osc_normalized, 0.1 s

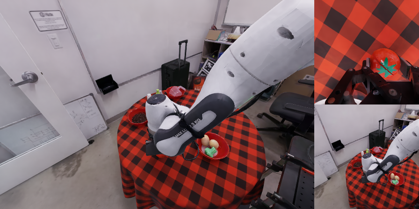R 617 210 55, -1 -1 -100, 65 76 -2, 56. Camera 359 437 644, 59 -51 -63, -68 -73 -5

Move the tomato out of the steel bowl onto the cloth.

[-0.002, -0.001, -0.027, 0.000, 0.000, 0.000, 0.62]
